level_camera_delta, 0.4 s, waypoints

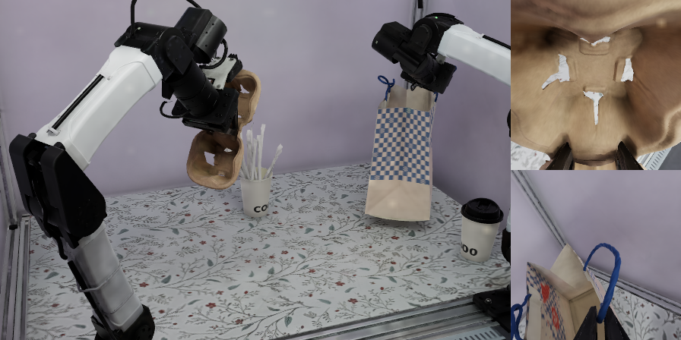R 416 347 1328, 51 41 76, 76 20 -62, 6. L -55 342 981, 33 71 62, 88 0 -48, 33. Camera 721, 0 40 92, 100 0 0

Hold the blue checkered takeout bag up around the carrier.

R465469475501451504494 L500500500500500500494
